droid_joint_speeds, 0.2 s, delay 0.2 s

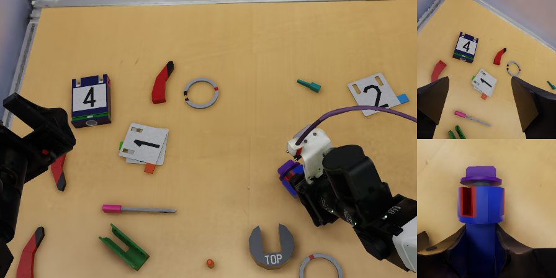R joints 36 89 37 8 -3 -3, 288 -84 28, 54 46 -70, 66 -75 1, 31. L joints -4 44 52 -27 -16 -28, 288 319 286, 93 22 -31, 33 -87 38, 85. Camera 2 -2 854, 43 12 -90, 6 -99 -10

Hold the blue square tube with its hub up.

[0.14, 0.00, 0.66, -1.12, 0.49, 0.85, 0.80, 0.00, 0.00, 0.00, 0.00, 0.00, 0.00, 0.00]
